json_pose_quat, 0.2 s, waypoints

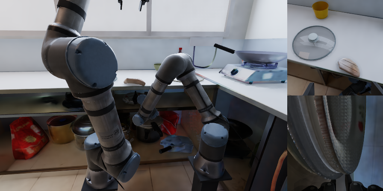R 659 -24 441, 90 -21 -37, 36 -8 93, 18. L 208 110 1073, 62 17 -77, 26 -97 0, 88. Camera -554 122 935, 93 -9 -35, -10 -100 0
{"right": {"position": [0.659, -0.024, 0.441], "rotation": [0.441, 0.648, 0.516, 0.346], "gripper": 0.018}, "left": {"position": [0.208, 0.110, 1.073], "rotation": [0.046, -0.932, -0.122, -0.338], "gripper": 0.088}}

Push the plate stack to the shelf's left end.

{"right": {"position": [0.665, -0.010, 0.440], "rotation": [0.442, 0.647, 0.516, 0.346]}, "left": {"rotation": [0.047, -0.931, -0.126, -0.339]}}
